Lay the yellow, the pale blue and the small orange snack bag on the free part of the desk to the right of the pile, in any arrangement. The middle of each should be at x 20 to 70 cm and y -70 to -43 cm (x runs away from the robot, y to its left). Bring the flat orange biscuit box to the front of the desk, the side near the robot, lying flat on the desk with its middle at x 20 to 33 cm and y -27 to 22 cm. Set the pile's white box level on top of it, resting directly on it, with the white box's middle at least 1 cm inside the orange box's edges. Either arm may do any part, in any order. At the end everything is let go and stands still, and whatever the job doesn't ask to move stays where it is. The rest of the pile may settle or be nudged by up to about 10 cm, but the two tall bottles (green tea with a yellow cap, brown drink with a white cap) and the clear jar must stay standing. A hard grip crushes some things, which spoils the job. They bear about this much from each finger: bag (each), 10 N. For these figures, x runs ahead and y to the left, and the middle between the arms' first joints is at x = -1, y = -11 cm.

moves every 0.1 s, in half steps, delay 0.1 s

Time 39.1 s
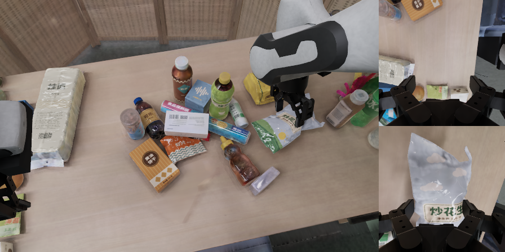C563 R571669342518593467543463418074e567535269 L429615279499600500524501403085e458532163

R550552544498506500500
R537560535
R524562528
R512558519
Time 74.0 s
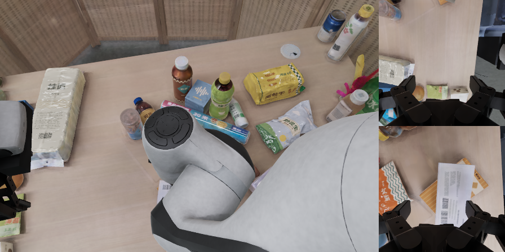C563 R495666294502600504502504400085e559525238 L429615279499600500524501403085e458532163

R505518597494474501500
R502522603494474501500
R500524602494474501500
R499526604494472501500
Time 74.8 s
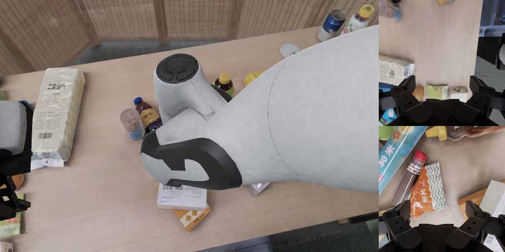C563 R496669320501600502528501404085e548530249 L429615279499600500524501403085e458532163

R498534536497490503500
R498536526497492503500
R497534522497494503500
R497530522499496506500
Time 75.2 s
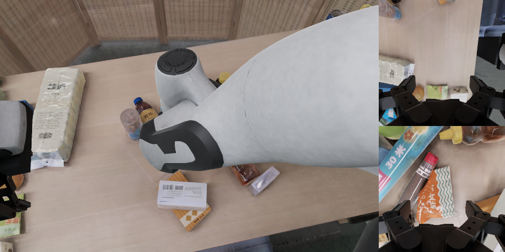C563 R496673325502600501532500405085e544533254 L429615279499600500524501403085e458532163

R496524520499496506500
R496522518501498506500
R495520515503498507500
R493522513502500509500
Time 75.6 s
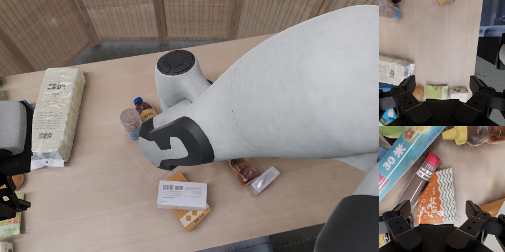C563 R497677326504600499534498406085e542534256 L429615279499600500524501403085e458532163

R493520511502500509500
R495516511502500509500
R497510512503498507500
R497506514503498507500
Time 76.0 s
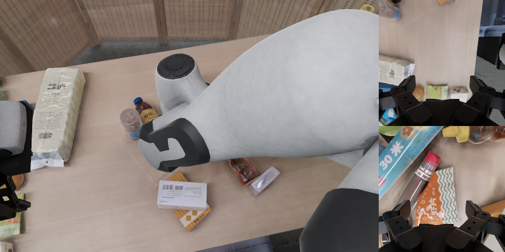C563 R496679326503600499533498406085e541535257 L429615279499600500524501403085e458532163

R497504514503498507500
R497502514503500507500
R497504512503500507500
R498504510501500506500
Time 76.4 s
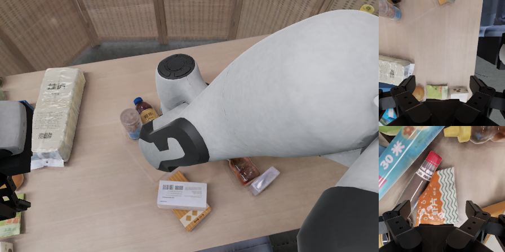C563 R496679327503600500534499406085e541536258 L429615279499600500524501403085e458532163

R499504506
hold
hold
hold
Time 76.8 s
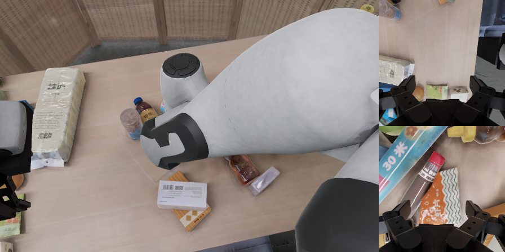C563 R496680328500600500534500406085e541536258 L429615279499600500524501403085e458532163

hold
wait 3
R500512498
R498524498
R497536497500498500500
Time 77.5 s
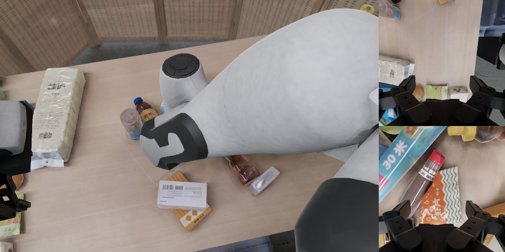C563 R496680328500600500534500406085e540536259 L429615279499600500524501403085e458532163

R497542497
R498540500
R500534500
R500528502
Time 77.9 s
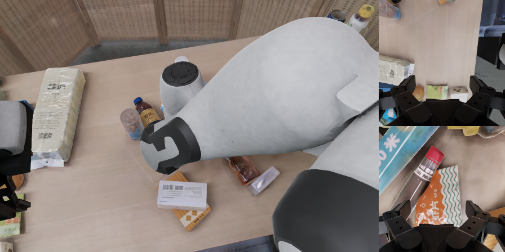C563 R495685327500600500534500406085e538538261 L429615279499600500524501403085e458532163

R500524500
R502522498
R503526497
R503528495
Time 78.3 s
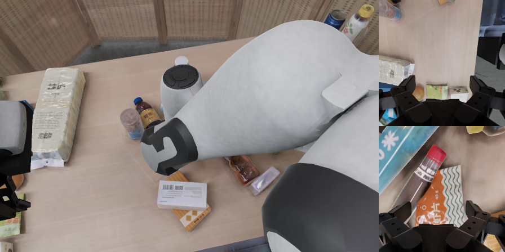C563 R495687327499600501534501406085e537540262 L429615279499600500524501403085e458532163

R505530495
R506526493
R506520493
R505516495
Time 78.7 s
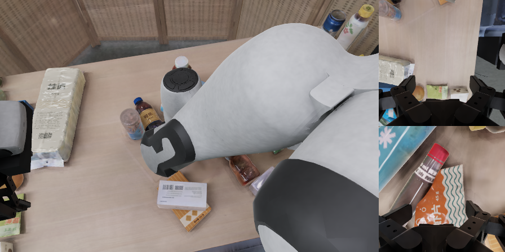C563 R495689327499600501535501406085e536541263 L429615279499600500524501403085e458532163

R505512495
R505512495
R507510495
R507510497
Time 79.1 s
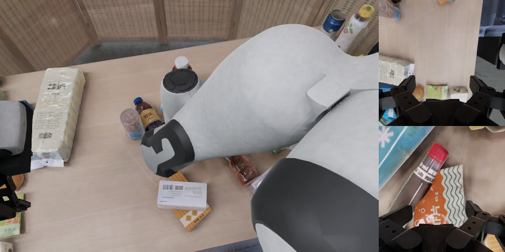C563 R495690327500600501535501406085e536541263 L429615279499600500524501403085e458532163

R505508497
R504504499
R504504499
R504504499
R504504499
R504504499
R504504499
R502504498
R502504498
R502504498
R502504498
R502488498498498498500
R500474498497500497500
R495460497493500496500
R491446494489502495500
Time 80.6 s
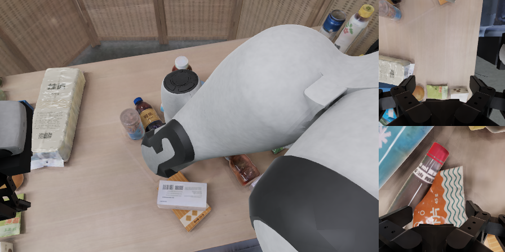C563 R495690327500600500535500406085e536541264 L429615279499600500524501403085e458532163

R474446488485512495500
R458448485483520494500
R450456485485524495500
R446464484486522497500
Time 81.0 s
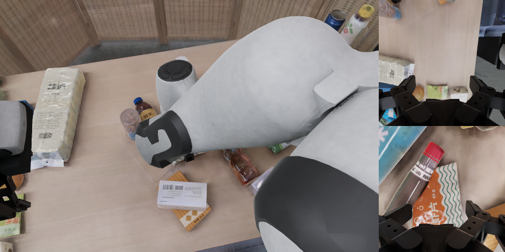C563 R494687325503600492530491405085e536541263 L429615279499600500524501403085e458532163

R454482486490516498500
R464498488495510497500
R482502482498510498500
R497500477498510498500
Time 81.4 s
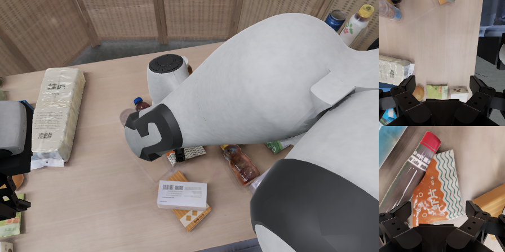C563 R490686323502599487523486404085e535541263 L429615279499600500524501403085e458532163

R498492481500510498500
R502484480502510498500
R502478480504510501500
R504474480504510501500
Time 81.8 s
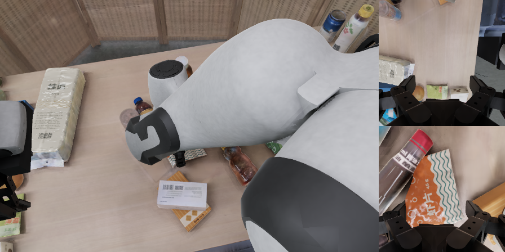C563 R491689321504599484519484403085e534542264 L429615279499600500524501403085e458532163

R502472482506508501500
R502468482506508501500
R502464482506508501500
R502462480505508503500
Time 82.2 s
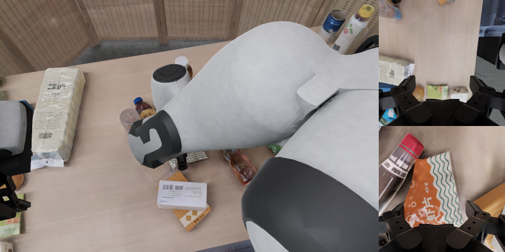C563 R493691319504599484517483403085e534542264 L429615279499600500524501403085e458532163

R502462480505508503500
R500462484507506504500
R497464487506506501500
R494464490506504501500
